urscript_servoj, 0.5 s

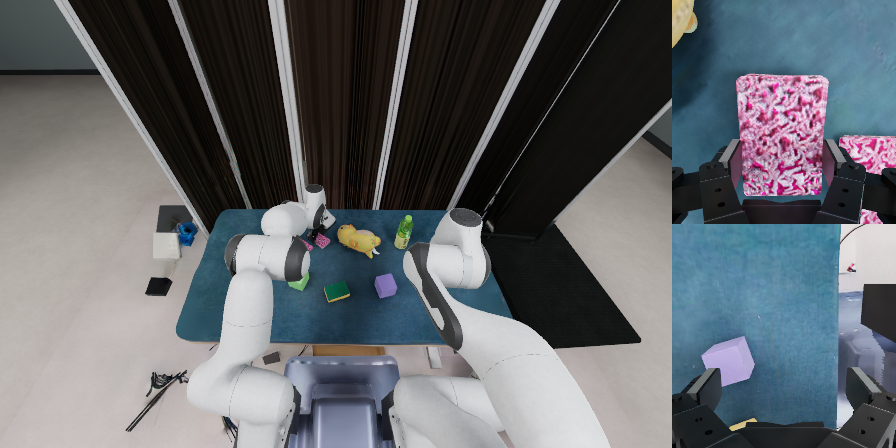R joints -1 -42 -1 -153 0 113 44, 333 -259 311, 3 0 -100, -100 0 -3, 85. L joints -8 45 -2 -90 1 134 71, 690 140 38, 0 0 -100, -81 58 0, 54. Camera -86 13 1097, 63 3 -77, 5 -100 0
servoj([-0.0131, -0.7264, -0.0144, -2.6791, -0.0046, 1.9806, 0.7656]) # right
rq_move(0) # right
servoj([-0.1325, 0.7793, -0.0263, -1.5719, 0.0236, 2.3471, 1.2375]) # left
rq_move(94) # left

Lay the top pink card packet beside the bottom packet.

servoj([-0.1534, 0.8259, -0.0265, -1.5193, 0.0274, 2.3406, 1.2137]) # left
rq_move(213) # left
